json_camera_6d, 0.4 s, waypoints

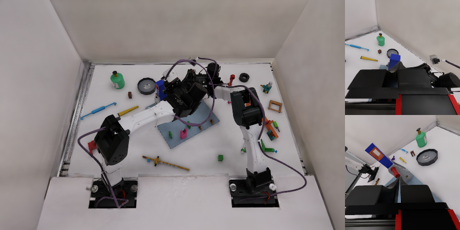R 25 -140 1033, -100 3 0, -1 -47 88, 2. L -19 -138 876, -52 -69 50, 79 -61 -2, 0. Camera 950, -1 -50 -87
{"right": {"position": [0.025, -0.140, 1.033], "rotation": [-0.031, -0.881, -0.471, -0.014, -0.471, 0.882], "gripper": 0.002}, "left": {"position": [-0.019, -0.138, 0.876], "rotation": [-0.320, -0.390, -0.863, 0.789, -0.614, -0.015], "gripper": 0.000}}

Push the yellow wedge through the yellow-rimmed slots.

{"right": {"position": [0.036, -0.151, 1.031], "rotation": [-0.015, -0.869, -0.495, -0.014, -0.494, 0.869], "gripper": 0.002}, "left": {"position": [-0.020, -0.138, 0.875], "rotation": [-0.320, -0.390, -0.863, 0.789, -0.614, -0.015], "gripper": 0.000}}
